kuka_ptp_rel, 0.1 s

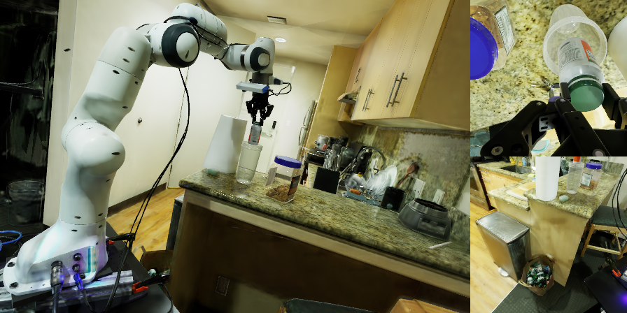R joints -3 14 9 -77 -2 105 0, 689 63 290, 25 3 -97, -9 100 1, 38. Camera -201 -675 341, 72 67 -19, 70 -69 22

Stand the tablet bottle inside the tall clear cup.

PTP_REL {A1 0.01, A2 0.01, A3 -0.07, A4 -2.81, A5 -0.04, A6 2.80, A7 0.06}
GRIP(0.4)
